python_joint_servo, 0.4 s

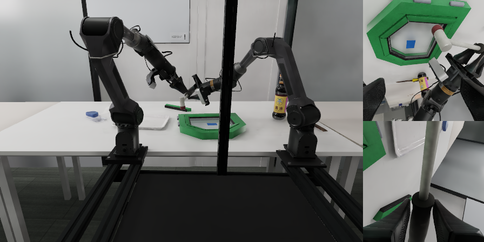R joints 32 122 -75 -65 -34 -53, 417 84 130, 41 83 -38, 0 42 91, 30. L joints -15 60 -41 -41 48 -100, 219 124 212, 36 -59 -73, 93 28 23, 99. Camera -757 90 386, 95 3 -32, 3 -100 -1
right.servo_j([0.562, 2.122, -1.301, -1.131, -0.596, -0.931])
right.gripper.move(0.030)
left.servo_j([-0.268, 1.050, -0.719, -0.722, 0.845, -1.743])
left.gripper.move(0.099)

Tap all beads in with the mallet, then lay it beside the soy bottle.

right.servo_j([0.512, 2.238, -1.358, -0.904, -0.564, -1.195])
right.gripper.move(0.000)
left.gripper.move(0.100)
